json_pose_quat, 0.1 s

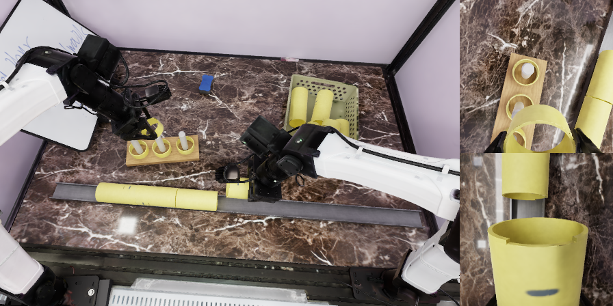R 222 -67 90, -1 32 -95, 100 -5 -3, 52. L 360 183 164, 3 -50 -86, -93 -32 16, 51. Camera 0 5 724, 45 -3 -89, -2 -100 2
{"right": {"position": [0.222, -0.067, 0.090], "rotation": [0.119, -0.718, -0.677, -0.107], "gripper": 0.052}, "left": {"position": [0.360, 0.183, 0.164], "rotation": [0.207, 0.796, -0.545, 0.160], "gripper": 0.051}}

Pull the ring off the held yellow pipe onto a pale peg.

{"right": {"position": [0.213, -0.067, 0.081], "rotation": [0.068, -0.736, -0.670, -0.072], "gripper": 0.012}, "left": {"position": [0.366, 0.216, 0.151], "rotation": [0.134, 0.815, -0.551, 0.117], "gripper": 0.011}}
